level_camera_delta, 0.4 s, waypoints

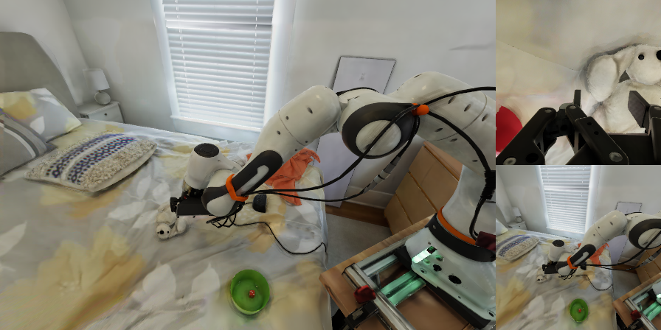R -221 600 534, -34 93 12, -91 -29 -29, 56. Camera 667, 2 56 83, 100 -3 0

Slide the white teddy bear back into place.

R474558506500499501494
